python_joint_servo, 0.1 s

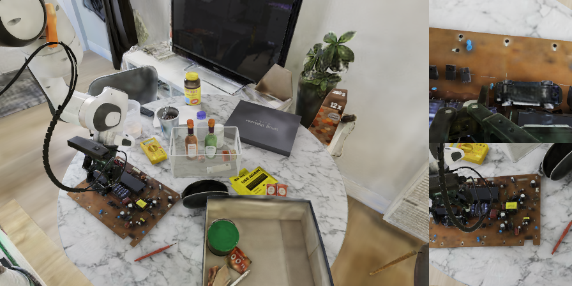R joints 13 37 9 -125 0 131 12, 340 163 21, -54 -10 -83, -14 99 -2, 88. Camera 133 -471 745, 60 42 -68, 59 -80 3
arm.servo_j([0.218, 0.641, 0.149, -2.190, 0.003, 2.287, 0.212])
arm.gripper.move(0.088)

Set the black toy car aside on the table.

arm.servo_j([0.205, 0.653, 0.158, -2.171, 0.007, 2.252, 0.180])
